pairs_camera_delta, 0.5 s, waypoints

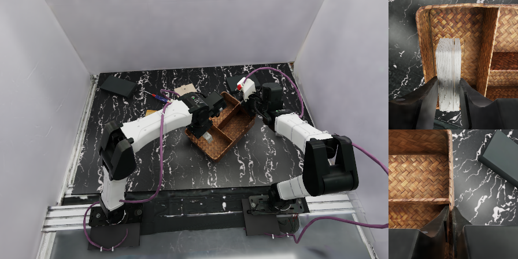R 208 -108 905, -48 -36 80, 69 -72 9, 5. L 26 3 837, -8 9 99, 70 -70 12, 25. Camera 868, -1 -52 -86

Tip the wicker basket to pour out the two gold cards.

R: position x=+0 y=+0 z=-1 rotation rx=+0.3 ry=+0.3 rz=+0.6 grip=-5 | L: position x=+19 y=+33 z=+54 rotation rx=-2.9 ry=-2.3 rz=+0.8 grip=-7
